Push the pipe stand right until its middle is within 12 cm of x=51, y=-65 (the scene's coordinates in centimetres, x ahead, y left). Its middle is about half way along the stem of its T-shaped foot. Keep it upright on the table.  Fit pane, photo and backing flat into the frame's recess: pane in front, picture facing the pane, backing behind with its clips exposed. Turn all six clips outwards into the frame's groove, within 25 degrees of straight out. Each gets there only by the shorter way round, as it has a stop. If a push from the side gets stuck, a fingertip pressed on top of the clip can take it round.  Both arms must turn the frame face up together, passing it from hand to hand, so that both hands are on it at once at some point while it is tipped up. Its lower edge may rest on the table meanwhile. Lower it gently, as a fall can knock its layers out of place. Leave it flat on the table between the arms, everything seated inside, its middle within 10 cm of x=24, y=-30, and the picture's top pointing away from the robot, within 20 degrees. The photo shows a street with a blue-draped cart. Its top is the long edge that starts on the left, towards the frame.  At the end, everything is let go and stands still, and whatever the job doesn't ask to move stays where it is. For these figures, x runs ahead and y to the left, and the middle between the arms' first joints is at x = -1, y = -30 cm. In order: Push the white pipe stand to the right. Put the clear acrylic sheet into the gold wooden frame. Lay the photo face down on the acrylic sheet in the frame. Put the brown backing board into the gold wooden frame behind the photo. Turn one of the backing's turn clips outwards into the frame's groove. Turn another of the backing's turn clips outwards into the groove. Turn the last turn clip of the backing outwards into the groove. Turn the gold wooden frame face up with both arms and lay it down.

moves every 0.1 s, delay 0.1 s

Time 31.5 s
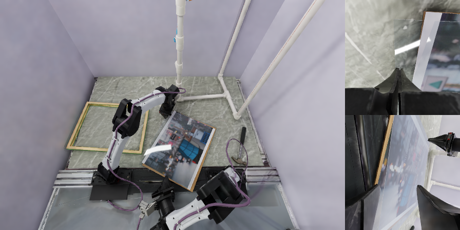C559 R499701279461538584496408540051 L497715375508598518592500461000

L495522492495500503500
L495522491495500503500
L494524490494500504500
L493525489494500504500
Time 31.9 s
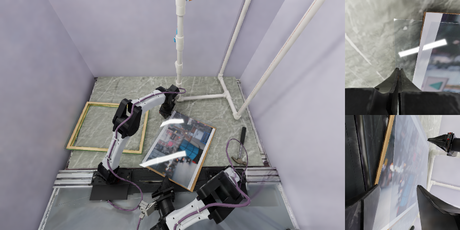C559 R499701279461538584496408540051 L497716375508598517592500461000

L492527487493500504500
L491529486492500505500
L489531484492500506500
L489531484492500506500
L490531484492500505500
L490531484492500505500
L489531484492500506500
L490531484492500506500
L489531484492500505500
L489531484492500505500
L490531484492500506500
L490531484492500506500
R506501513 L489531484492500505500
R511501525 L489531484492500505500
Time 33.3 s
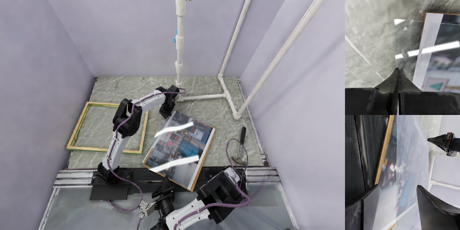C559 R499701279461538584496408540051 L497716375507598517592500461000

R512501526 L489531484492500506500
R511496528502500501500 L490531484492500506500
R505494525502500503500 L490531484492500505500
R505496521503499502500 L490531484492500505500
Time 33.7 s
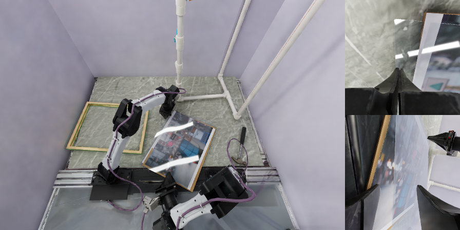C559 R503703284461539583493408540051 L497716375507598517592500461000

R504495517504499502489 L489531484492500506500
R500492512504499503489 L490531484492500506500
R499483509508499502478 L489531484492500505500
R498474508511499500485 L490531484492500505500
